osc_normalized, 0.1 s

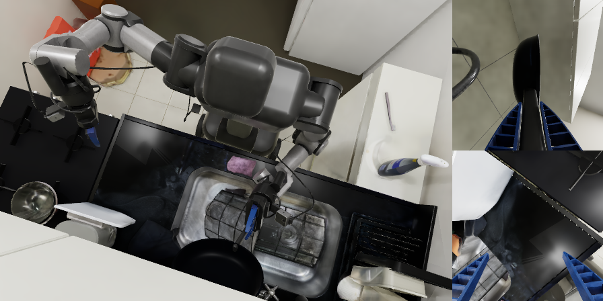R 260 -461 246, 47 5 -88, -71 -57 -42, 101. L 416 118 315, 61 -21 76, -79 -16 59, 25. Camera 316 23 1099, -15 -5 -99, -30 95 0

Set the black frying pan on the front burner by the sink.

[0.000, 0.000, 0.000, 0.000, 0.000, 0.000, -0.99, 0.023, -0.230, -0.021, 0.020, 0.102, -0.174, 1.00]
